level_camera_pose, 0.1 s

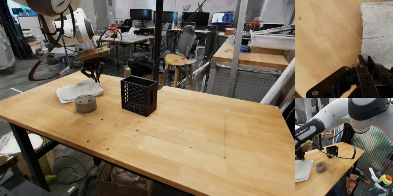R -262 343 870, 17 98 7, -87 18 -46, 9. Camera 393, 1 45 89, 100 -2 0
R435586468517598507413518454009

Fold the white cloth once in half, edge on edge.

R429569462539590519420543458000
